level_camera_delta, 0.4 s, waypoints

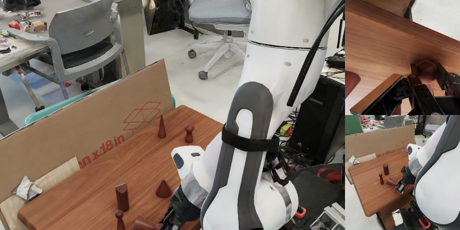R -24 685 527, -46 88 13, -27 0 -96, 31. Camera 703, 0 58 81, 100 0 0

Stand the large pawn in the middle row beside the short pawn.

R506474499500500500469
